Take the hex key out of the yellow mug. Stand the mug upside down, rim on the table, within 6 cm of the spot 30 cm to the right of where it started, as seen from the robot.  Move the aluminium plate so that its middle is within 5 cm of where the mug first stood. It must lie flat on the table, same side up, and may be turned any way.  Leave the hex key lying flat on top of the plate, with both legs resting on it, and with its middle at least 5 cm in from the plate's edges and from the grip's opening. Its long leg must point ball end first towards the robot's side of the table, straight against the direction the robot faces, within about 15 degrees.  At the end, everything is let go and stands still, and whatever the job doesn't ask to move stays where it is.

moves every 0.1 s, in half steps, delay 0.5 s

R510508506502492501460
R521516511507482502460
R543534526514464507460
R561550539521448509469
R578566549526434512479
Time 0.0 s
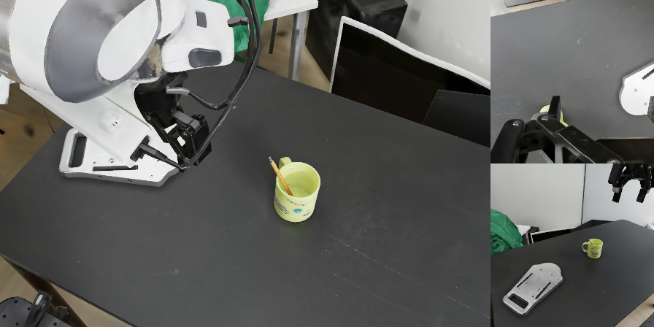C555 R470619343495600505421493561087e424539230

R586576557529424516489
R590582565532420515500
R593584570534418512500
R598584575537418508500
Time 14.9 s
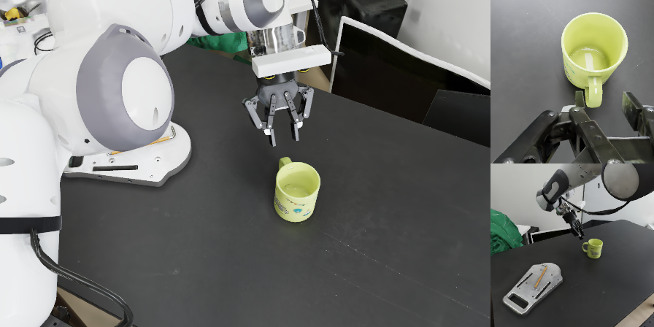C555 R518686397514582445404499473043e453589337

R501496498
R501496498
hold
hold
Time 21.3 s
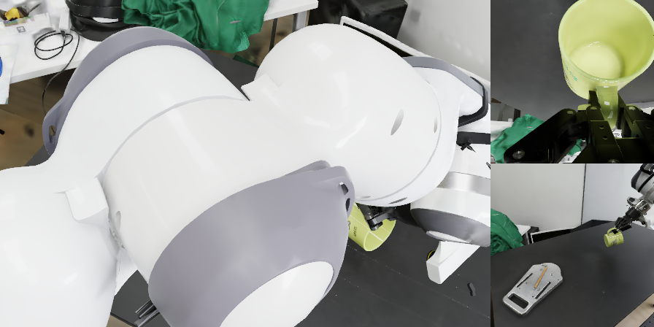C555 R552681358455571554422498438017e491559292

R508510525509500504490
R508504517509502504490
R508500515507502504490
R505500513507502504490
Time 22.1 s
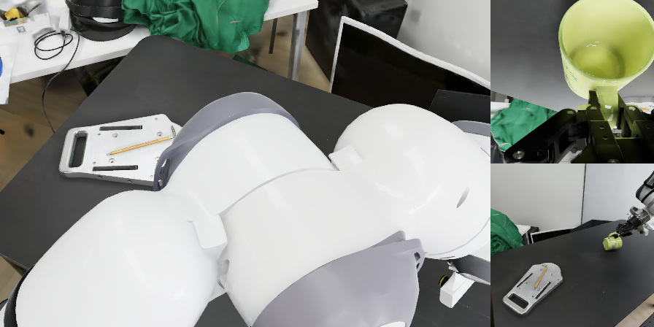C555 R556691359448562559424499435017e502572292

R505500505
hold
hold
hold
hold
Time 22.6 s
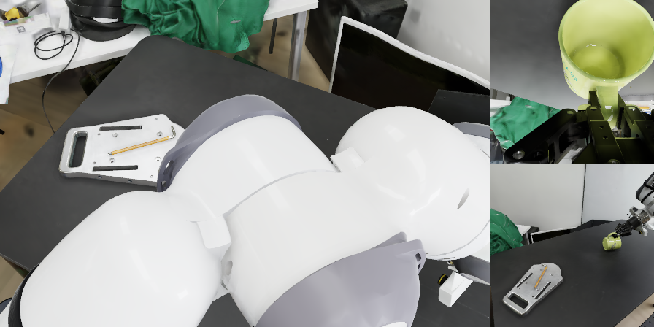C555 R556691361448560560424500435017e503573292

hold
hold
hold
hold
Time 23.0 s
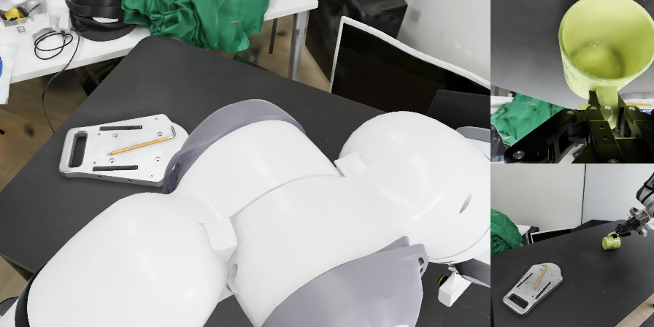C555 R557691361448559561424500435017e504574292

hold
R496498501
R496498501498500500515
R496496501498500500515
R498494499492500494515
R501496496483500488508
R500496492467500475500
R497500488452500462500
R488500486439502453500
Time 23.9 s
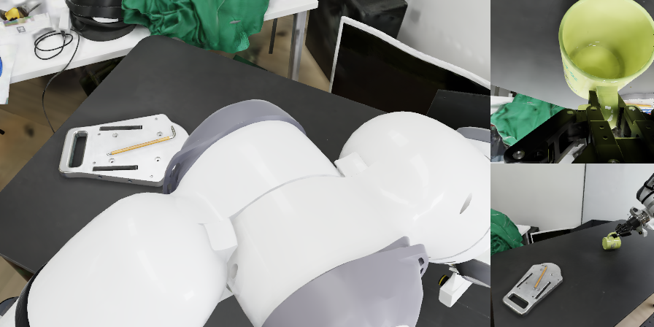C555 R557691361448559562424500435024e503573292

R483498488431502447500
R480496484429502443500
R479498482428504441500
R483502480430504439500
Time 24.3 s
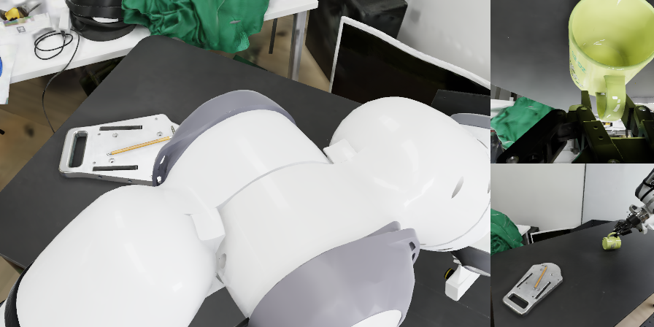C555 R559689362453569556424502435032e499570295

R488504478432504438500
R493506479433502438500
R496506483435502437500
R501508487435502437500
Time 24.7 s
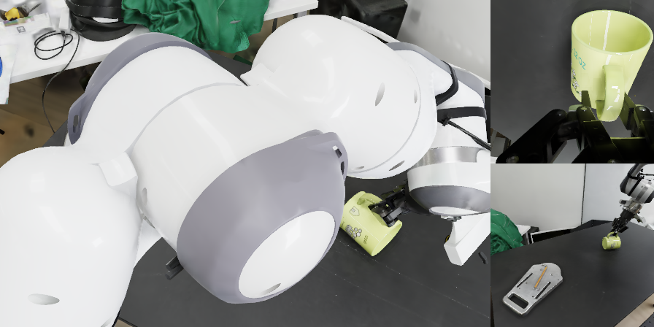C555 R559688363475593527425499434032e485561303

R508514492437500435500
R513518495435500436500
R516518498433498434500
R524514505438498439500
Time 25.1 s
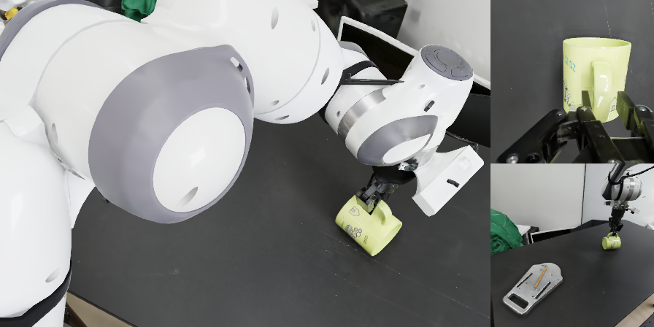C555 R556687361503600491425497434032e470559312

R529512509443496442500
R533514508455496451500
R535514508466496461500
R536516504477498473500
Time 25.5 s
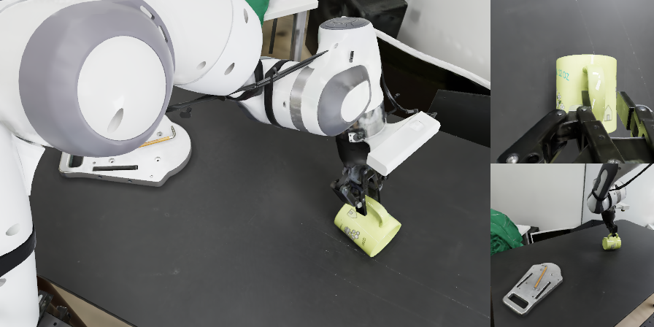C555 R553687359530587460424497435032e456565323

R535516500485498479500
R531512499490498486500
R523510501493496489500
R517508504496496493500
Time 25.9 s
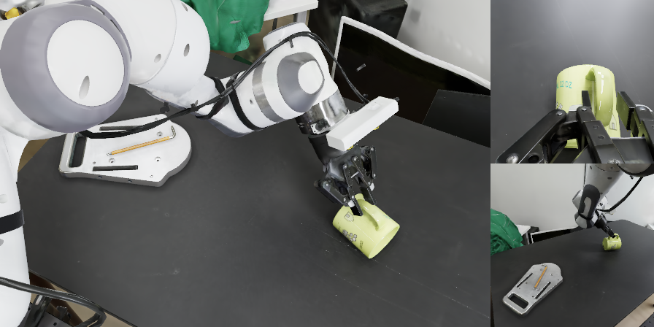C555 R553688360547566442424498436032e446578333

R514508505498496492500
R514506505498498492500
R514508505498498492500
R512508505
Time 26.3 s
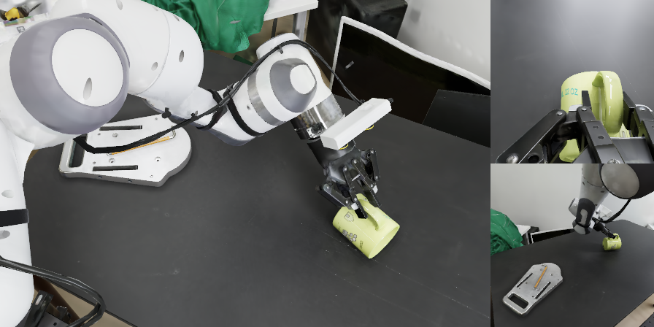C555 R556690359550560438423498436032e445584336

R507510504
R505508503
R502506501
R500504502
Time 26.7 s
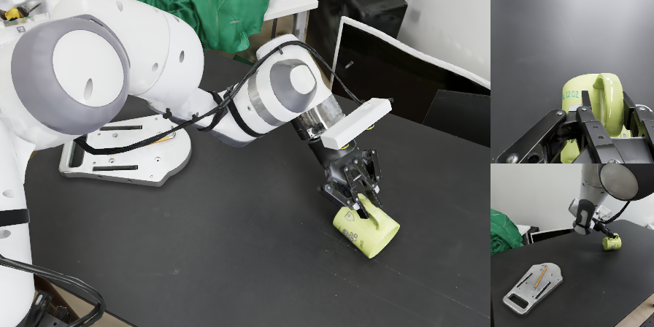C555 R557689359552559438424499435032e445585336

hold
hold
hold
hold
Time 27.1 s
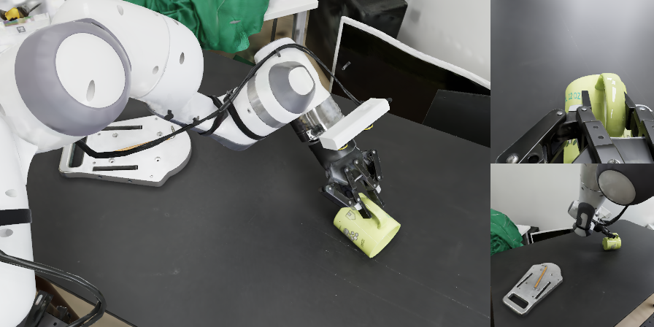C555 R558690359554556437424500435032e445587337

hold
hold
R498498500500500502468
R498498500500500502468
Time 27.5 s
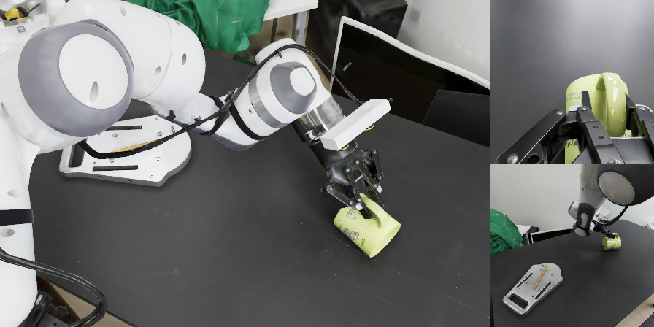C555 R558691359554557437424500435032e445587337

R498496500500500502470
R498496499500500502480
R500476498503500503483
R501456496503500503483
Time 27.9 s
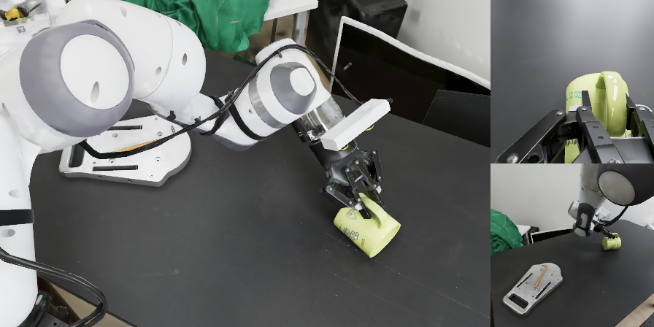C555 R558691360553557438424500435029e445587337

R517442484515506513483
R529434468528510522490
R547442447543516535490
R556456435556520546490
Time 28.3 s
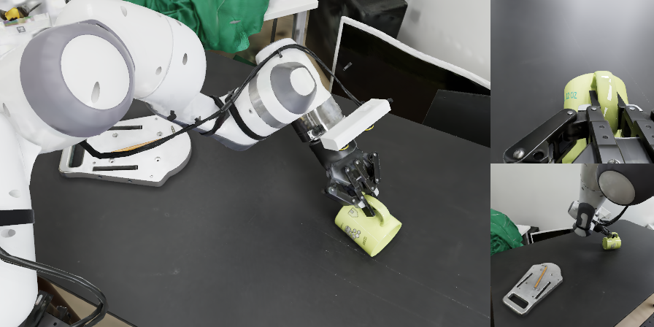C555 R558691360553557438424500435017e446586336

R557474431566522550490
R552488434570522551490
R544502442571522547490
R535512450572520544490
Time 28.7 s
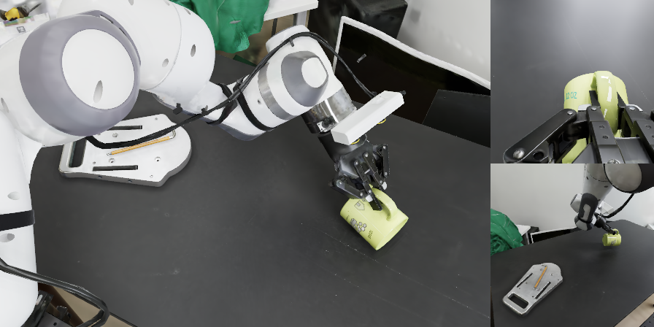C555 R563684359548566442421503438017e452578332

R531524458573520540490
R531532459574520535490
R532540461575520531490
R532544463575520527490
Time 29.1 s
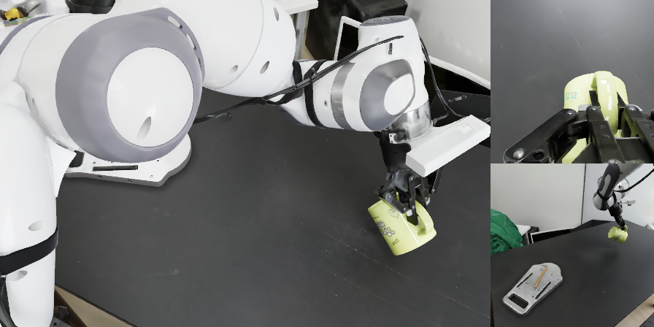C555 R575680347522590464413502451017e468566319

R533552467576520525490
R534556471576520523490
R531562476573520519490
R531572482568518518490
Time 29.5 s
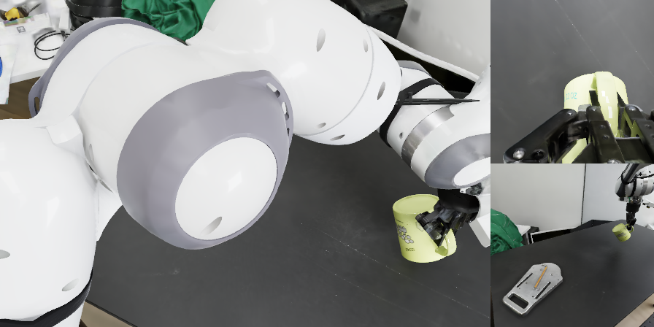C555 R583683340501600499407500464017e484561304

R524578496548512513490
R518580506533506508490
R509572518518502506490
R501564529511498503490
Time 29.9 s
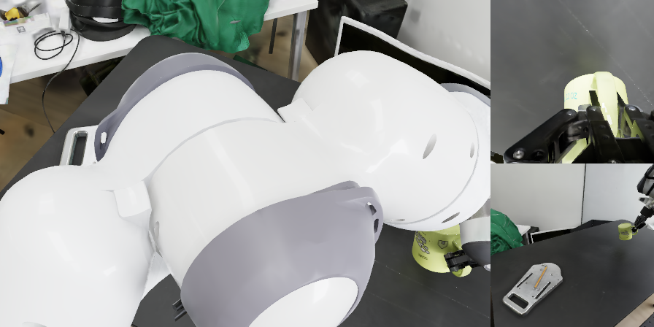C555 R589688332492592538403501476017e496563290

R496556528507498502490
R496552519507498502490
R498544511
R499540506
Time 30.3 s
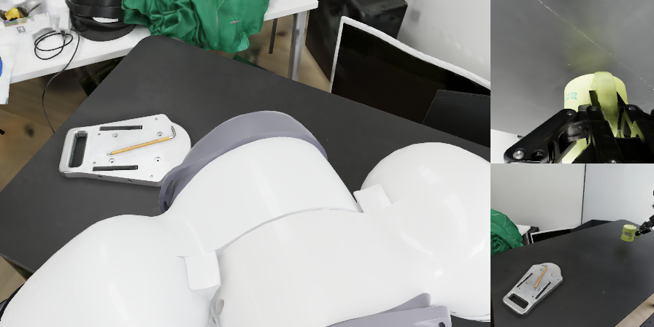C555 R593695328491583556401500483017e504568282

R499534504
R497532505
R495530505
R496532507
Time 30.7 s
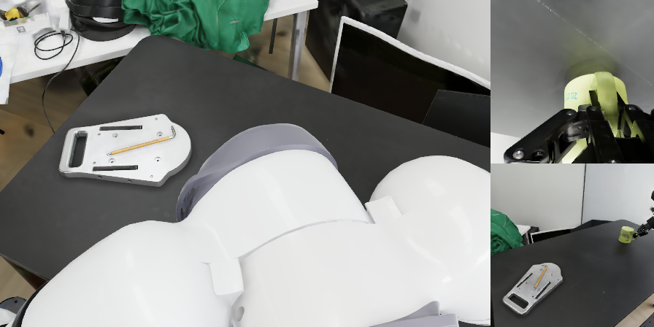C555 R592699331490582557402500482017e506571283

R495530505
R497522503
R498510500
hold
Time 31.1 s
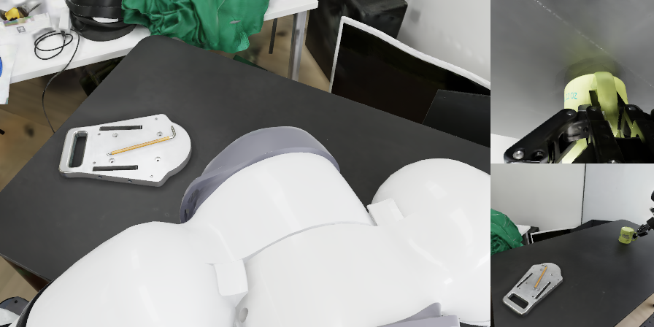C555 R593700331490581557402500482017e507573283

hold
hold
hold
hold
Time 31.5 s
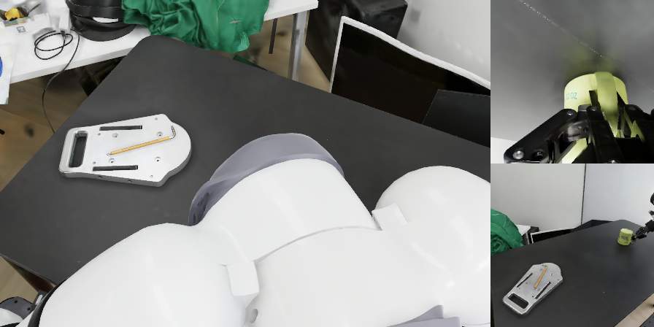C555 R592703332489580559402500482017e508575283

hold
hold
hold
hold
